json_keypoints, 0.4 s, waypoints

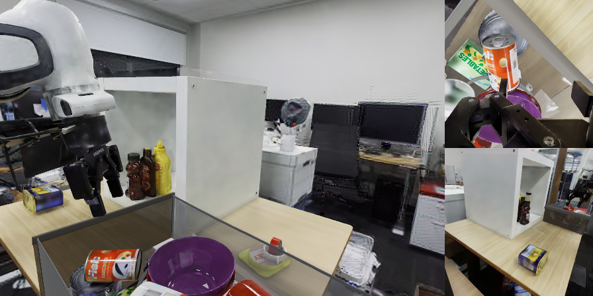R 375 -167 163, 16 -16 -97, 81 59 3, 73. Camera 140 -591 373, 80 56 -21, 58 -81 5
{"arm": {"points": [356.4, -147.7, 279.6, 337.7, -194.7, 161.3, 412.7, -139.7, 164.1]}}

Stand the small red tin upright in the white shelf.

{"arm": {"points": [346.7, -193.3, 253.7, 331.8, -246.3, 137.4, 402.4, -185.7, 138.0]}}
